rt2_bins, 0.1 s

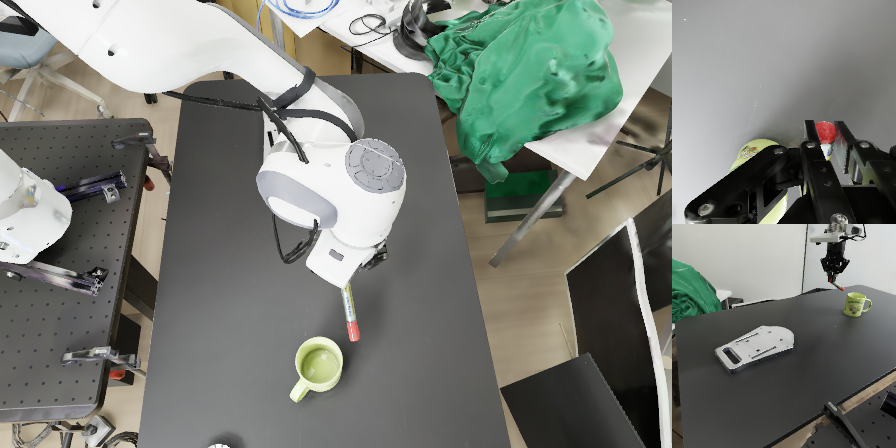R 616 -168 176, -8 3 -100, 98 17 -8, 17. Camera 582 -455 927, 3 46 -89, 100 -6 0

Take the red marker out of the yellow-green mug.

0 134 135 120 119 126 122 255
